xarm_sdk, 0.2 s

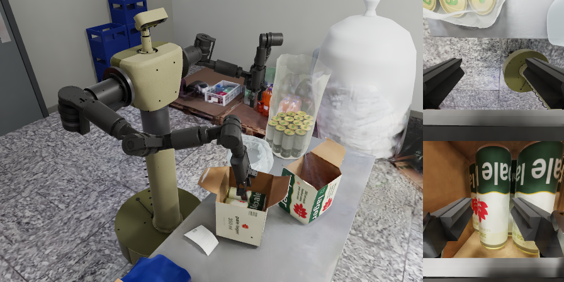R 578 -113 172, 13 21 -97, 28 -95 -17, 53. L 335 421 253, -1 0 -100, 2 -100 0, 78. Camera 935 -886 982, -46 68 -56, 83 56 0
right.set_servo_cartesian([577.6, -113.5, 172.2, -170.3, -10.1, 14.7])
right.set_gripper_position(582)
left.set_servo_cartesian([334.7, 421.1, 252.7, 179.9, 0.7, 1.3])
left.set_gripper_position(850)

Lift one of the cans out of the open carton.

right.set_servo_cartesian([577.6, -112.3, 170.5, -170.2, -10.0, 15.0])
right.set_gripper_position(604)
left.set_servo_cartesian([334.7, 421.0, 252.7, 179.9, 0.6, 1.1])
